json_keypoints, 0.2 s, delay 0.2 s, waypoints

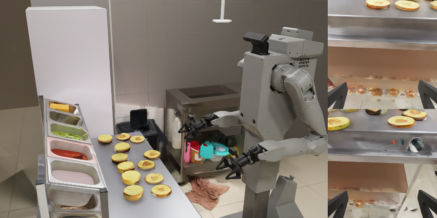R 447 -248 23, 94 -2 -35, -1 -100 2, 89. L 451 245 17, 93 -1 -35, 0 -100 2, 89. Base. Camera 1273 1471 895, -35 -87 -34, -93 37 0
{"right": {"points": [334.4, -246.1, 64.9, 447.7, -193.8, 22.4, 446.2, -303.1, 24.2]}, "left": {"points": [338.6, 246.1, 59.3, 450.8, 190.5, 17.9, 450.8, 299.9, 15.5]}, "base": [0.0, 0.0, 0.000]}

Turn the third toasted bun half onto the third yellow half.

{"right": {"points": [386.6, -258.3, 93.8, 498.8, -206.0, 48.5, 497.2, -315.4, 50.3]}, "base": [0.0, -0.1, 0.000]}
